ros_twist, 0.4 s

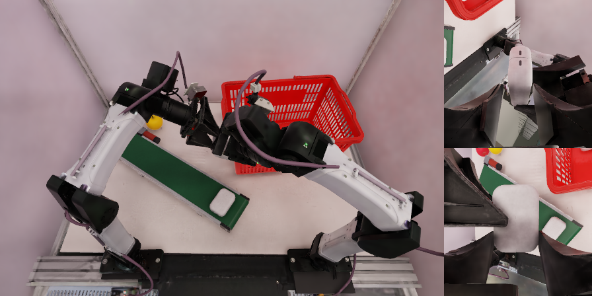R 212 -7 355, 69 37 -62, 1 -86 -51, 60. L 250 18 356, -1 -86 -52, 1 -52 86, 42. Camera -140 -8 872, 56 2 -83, 0 -100 -2

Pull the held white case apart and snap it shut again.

right_twist: {linear: {x: 0.000, y: 0.000, z: 0.000}, angular: {x: 0.00, y: 0.00, z: 0.00}}
right_gripper: {position: 0.018}
left_twist: {linear: {x: 0.001, y: 0.000, z: -0.001}, angular: {x: 0.00, y: -0.02, z: 0.00}}
left_gripper: {position: 0.000}
